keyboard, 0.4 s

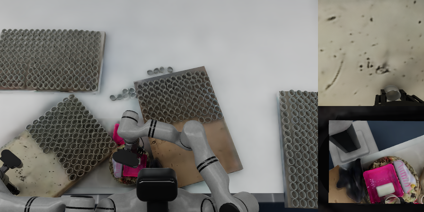R -123 1184 256, -4 99 -11, -94 0 35, 34. L -673 1282 118, -11 98 -14, 76 0 -65, 34. Camera 1341, -1 93 38, 100 1 0

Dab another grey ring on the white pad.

R> f1 w1 x7 L> a1 f3 x6
